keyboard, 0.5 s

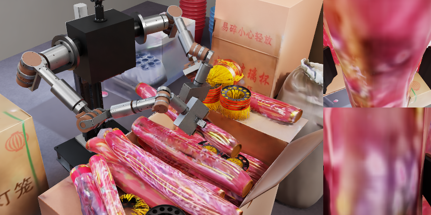R 195 1036 1348, 66 74 12, -59 61 -53, 62. L 114 1017 1458, -32 94 -7, -71 -29 -64, 72. Camera 1998, 0 56 83, 100 0 0

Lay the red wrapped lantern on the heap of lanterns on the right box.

R> r1 x40 L> d13 r35 w16 i1
